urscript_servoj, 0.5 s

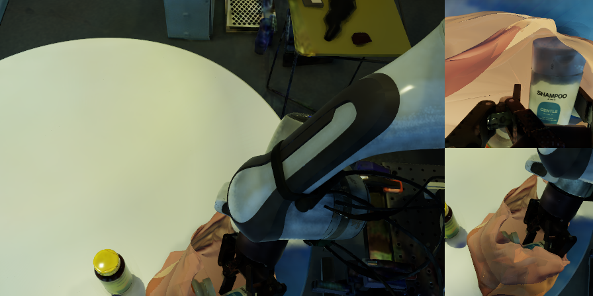R joints 30 14 -11 -143 94 153 -102, 465 192 28, 25 54 -81, -59 75 32, 60. Camera 473 395 815, 4 -54 -84, -100 -7 0
servoj([0.5196, 0.2430, -0.1991, -2.5006, 1.6486, 2.6761, -1.7737])
rq_move(81)

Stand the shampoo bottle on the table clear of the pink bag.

servoj([0.5176, 0.2397, -0.1880, -2.4994, 1.6483, 2.6802, -1.7689])
rq_move(208)
